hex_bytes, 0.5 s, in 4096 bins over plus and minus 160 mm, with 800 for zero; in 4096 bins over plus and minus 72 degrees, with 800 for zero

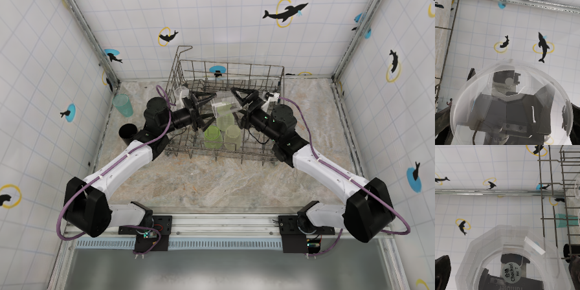R 31 615 509, -71 -3 70, -1 100 3, 95. L -35 618 490, 91 1 42, -5 -99 15, 84. Camera 954, -3 87 49, 100 4 0

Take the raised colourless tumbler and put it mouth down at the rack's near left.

8048027F88008008000008028127FE7FB8047FB904
